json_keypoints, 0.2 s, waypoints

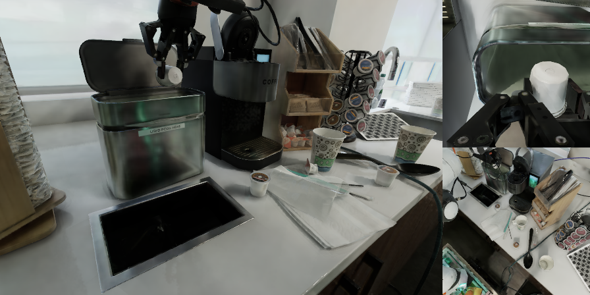R 750 285 266, 26 7 -96, -10 99 4, 41. Camera 275 482 315, 74 -54 -41, -57 -82 4
{"arm": {"points": [718.6, 276.4, 381.6, 753.1, 254.5, 264.8, 747.2, 314.8, 267.5]}}

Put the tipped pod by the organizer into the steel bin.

{"arm": {"points": [737.7, 263.1, 344.8, 769.1, 277.2, 229.4, 768.0, 298.0, 233.6]}}
